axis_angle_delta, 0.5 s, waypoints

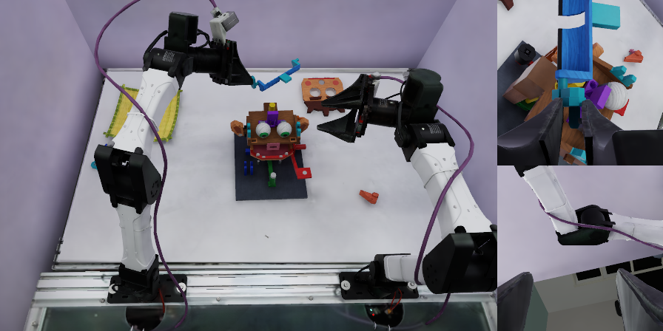R 290 -125 368, 29 95 -10, -23 -3 -97, 60. L 450 40 308, 30 -88 -37, -71 -46 53, 15. Camera -164 54 954, 49 -2 -87, -2 -100 1

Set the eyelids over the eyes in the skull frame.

right position: -1.6 0.3 1.0; rotation: 0.04 -0.90 0.43 11.9; gripper: 6.1
left position: -14.8 0.0 7.8; rotation: -0.50 0.86 -0.09 25.5; gripper: 0.0
